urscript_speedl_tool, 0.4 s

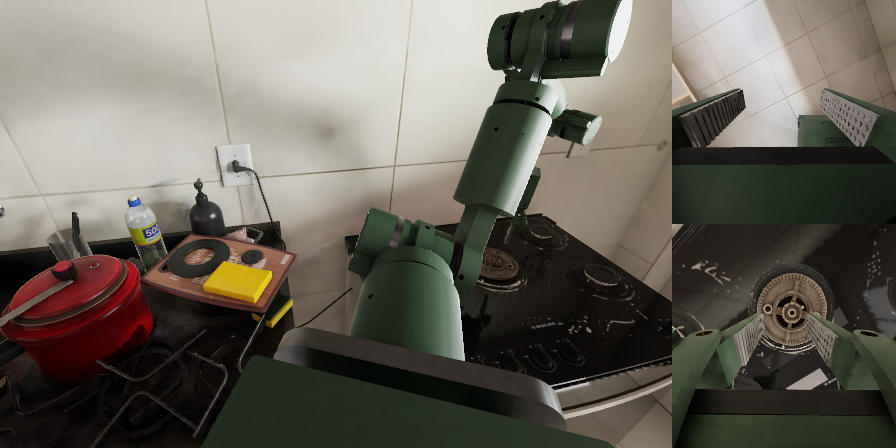R 443 496 735, 6 99 14, 92 0 -40, 52. L -489 592 -376, -27 96 7, 24 -1 97, 85. Base. Head -76 31. Camera 595, 0 53 85, 100 -1 0

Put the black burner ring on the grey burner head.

speedl(in_tool([-0.092, -0.218, -0.115, 0.03, -0.03, -0.32]), a=5) # right
rq_move(92) # right
speedl(in_tool([0.000, 0.000, 0.000, 0.00, 0.00, 0.00]), a=5) # left
rq_move(0) # left
set_base([0.000, 0.000, -0.002])
set_head([0.00, 0.00])
